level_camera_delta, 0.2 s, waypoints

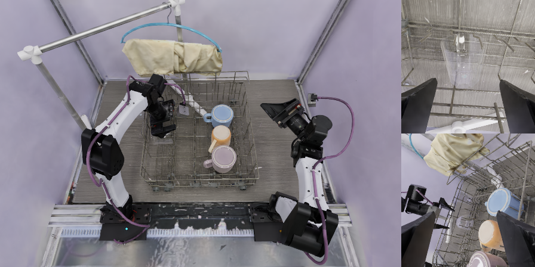R 247 661 488, -51 -2 86, 49 81 31, 88. L -168 803 497, 32 95 4, 10 0 -99, 87. Camera 970, -1 87 50, 100 1 0

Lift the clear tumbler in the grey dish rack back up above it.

R500500500500500500501 L488499504497499504501
